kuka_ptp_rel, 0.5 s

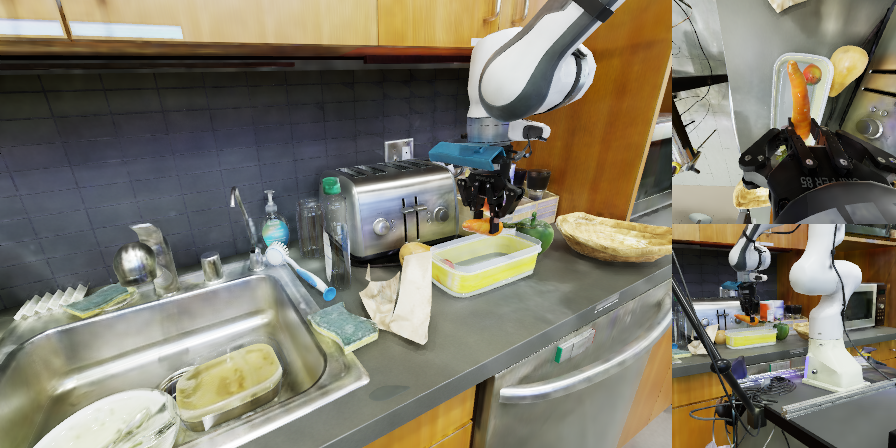R joints -3 2 5 -135 -6 138 94, 503 5 121, 0 -7 -100, 100 3 0, 33. Camera 80 531 366, 86 -38 -35, -43 -90 -6

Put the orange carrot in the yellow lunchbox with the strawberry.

PTP_REL {A1 0.07, A2 4.50, A3 -0.10, A4 -1.95, A5 -1.54, A6 6.65, A7 0.61}
GRIP(0.1)
